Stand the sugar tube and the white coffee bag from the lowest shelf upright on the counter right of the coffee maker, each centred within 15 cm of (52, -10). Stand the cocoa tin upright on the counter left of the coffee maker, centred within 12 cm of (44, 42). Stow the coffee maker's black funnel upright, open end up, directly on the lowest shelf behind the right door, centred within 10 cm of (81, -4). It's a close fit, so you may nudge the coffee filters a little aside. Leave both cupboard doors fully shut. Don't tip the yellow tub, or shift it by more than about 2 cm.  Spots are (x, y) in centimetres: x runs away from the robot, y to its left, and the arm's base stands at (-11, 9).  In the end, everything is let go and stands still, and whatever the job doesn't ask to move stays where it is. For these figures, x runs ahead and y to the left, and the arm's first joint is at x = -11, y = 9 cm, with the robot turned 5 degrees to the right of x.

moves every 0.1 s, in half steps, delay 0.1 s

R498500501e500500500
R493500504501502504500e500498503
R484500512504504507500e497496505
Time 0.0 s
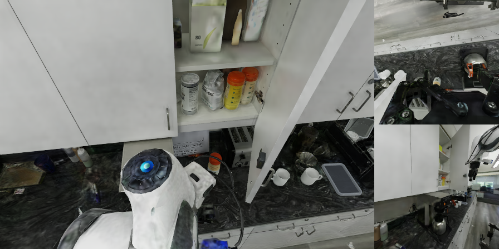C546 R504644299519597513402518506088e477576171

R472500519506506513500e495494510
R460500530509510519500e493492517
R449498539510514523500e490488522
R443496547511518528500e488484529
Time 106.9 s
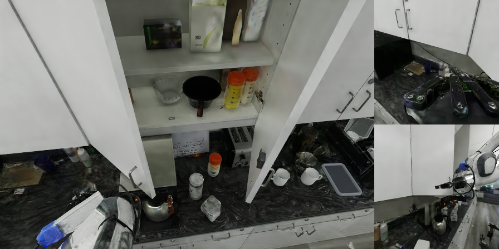C546 R411653326435521573575498567000e486565200

R531366481504514507500
R536350487502516506500
R536332487504518507500e527546400
R529320485504516507500e523546411
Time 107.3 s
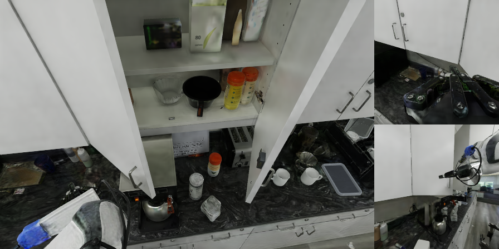C546 R417635322441520578580499561000e491570183

R528318483505516506500
R532320488505518503500
R533322492504518505500
R538350510500526503500
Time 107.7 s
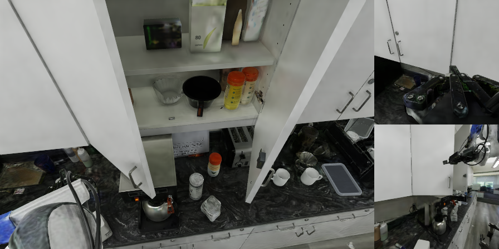C546 R423611319448517584585499553000e495576171

R542374527496534501500e447488506
R542438554490540498500
R539492575488544495500
R527522580488538495500
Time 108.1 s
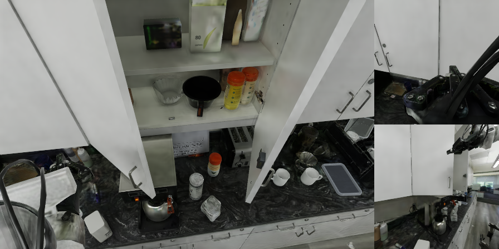C546 R430596319462518591592500538000e491578168

R525546587485538498500
R524552585484536500500
R524550582486536502500
R523550581486536502500
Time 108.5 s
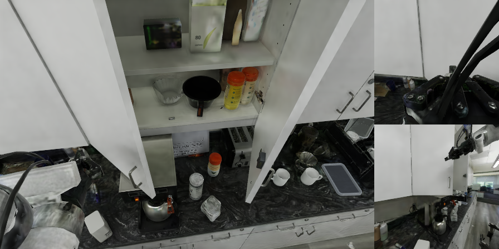C546 R435605327481526595598498520000e471576171

R523552581487536503500
R522548577487534503500
R523546578488534505500
R524546580487536506500
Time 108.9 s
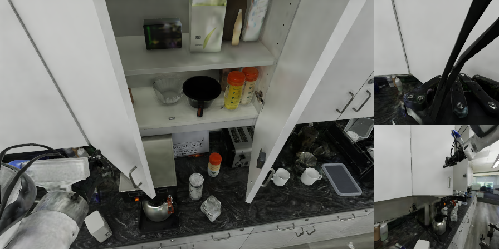C546 R440616336499533594600497503000e453577180

R522524574492528507500
R521506569495522507500e463490583
R518488564499514508500e487484570
R516478561502512506500
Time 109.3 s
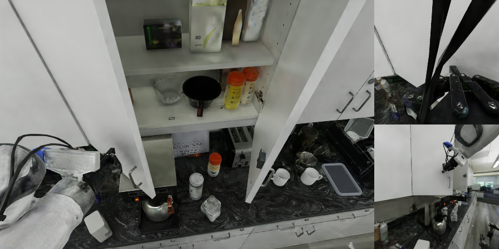C546 R446623344512538592599497488000e442578190

R516478571502498506500
R528478587502488506500
R531480587501484507500
R534482600501478510500
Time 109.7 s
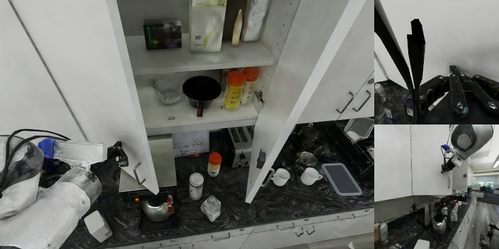C546 R450622350514537592599496487000e442577195

R534486609499472508500
R532486618500468506500
R520488596500474506500e566460578
R514488602501472504500e572464586
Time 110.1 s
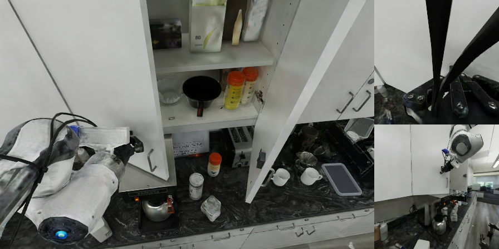C546 R457622362503538592600498498000e449571204

R508486607502470506500
R509482617502468506500
R508482597502474506500
R509484604502474506500
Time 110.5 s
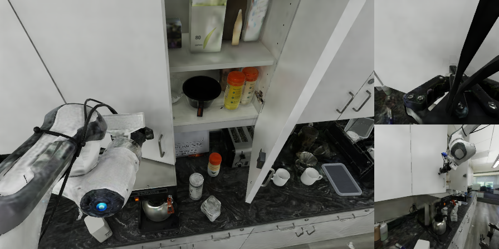C546 R459622371494539592600498508000e457568212

R505484610502474506500
R502482612504472505500
R501482611505474506500
R502484602504478507500
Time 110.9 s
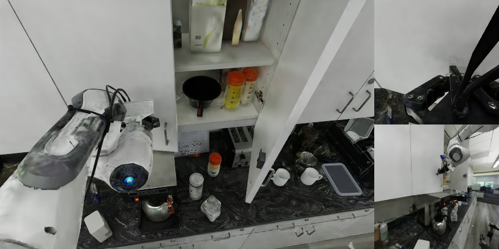C546 R461622381485540590598497518000e467565223

R501484592504480507500
R499482581505482506500
R495480568505486509500
R493480556505488509500
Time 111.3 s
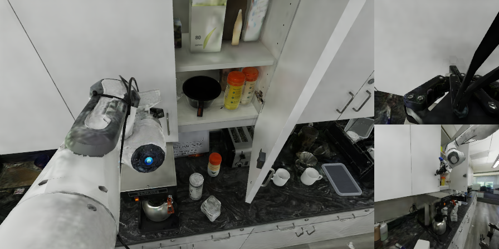C546 R462623391478540589597497525000e476566232

R491480550504490507500
R491480548504490507500
R493480546504490507500
R494480545502492509500
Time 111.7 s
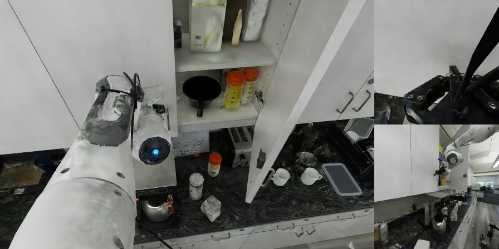C546 R461623395475540588596497529000e480566236

R494482542502492509500
R493482535504494510500
R494482529504496510500
R495482525502496509500
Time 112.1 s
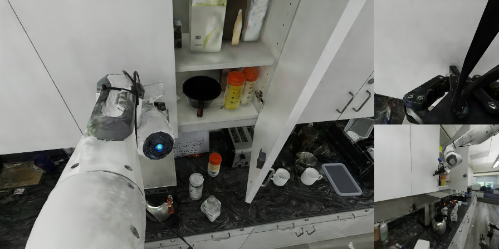C546 R461623397473540588595497531000e482567239

R494480524504496507500
R494480524504496507500
R494484521504496507500
R498490515502496506500
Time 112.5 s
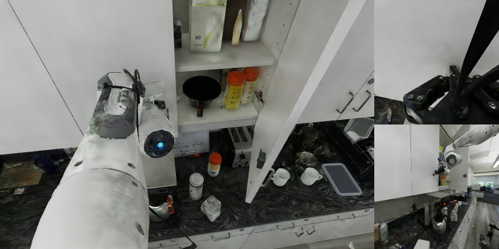C546 R461621399472539588595498531000e483567239

R498496510
R500500500500500500500
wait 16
R515498481
R531496462503498500500
R548492439504496502500
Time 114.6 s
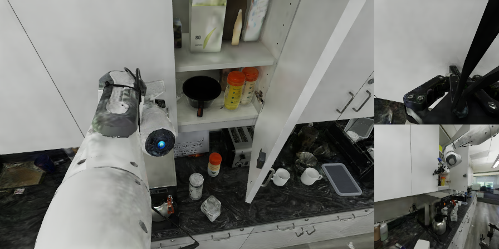C546 R461621399471538588595499532000e483567239

R568492417506498500500
R576494399506500498500
R559496409
R555498404502502496500
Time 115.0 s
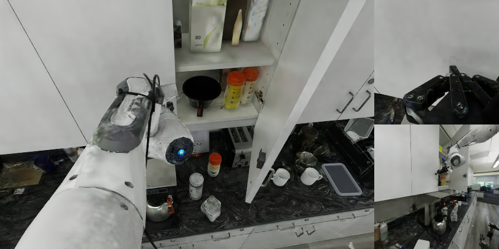C546 R468619393466534588593501535000e477565231

R555498402503502497500
R565498395504502499500
R559498409
R559496406504504502500
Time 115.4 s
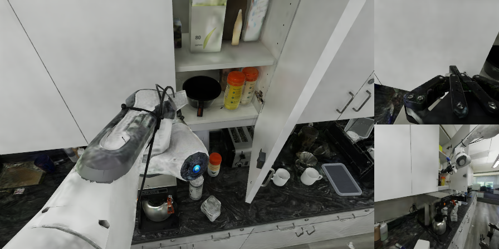C546 R475618384465533588593499537000e469565222

R558494405504502502500
R562494398505500503500
R551496413
R550496411504500502500
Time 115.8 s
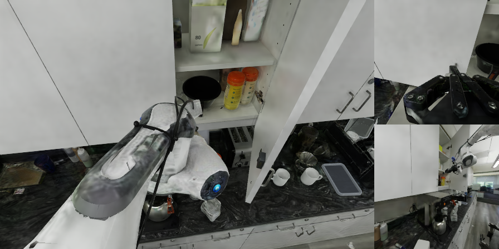C546 R485617373464530588593500538000e463566214

R549498407504500499500
R555496399504498499500
R544498414e468514443
R546498412504500499500e471514443
